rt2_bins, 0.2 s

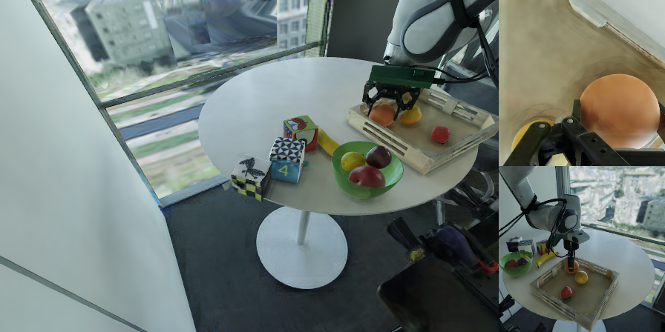R 558 -79 42, -1 0 -100, 82 58 -1, 69. Camera 143 533 496, 66 -24 -71, -42 -90 -9

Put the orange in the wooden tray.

0 128 128 128 128 128 128 10
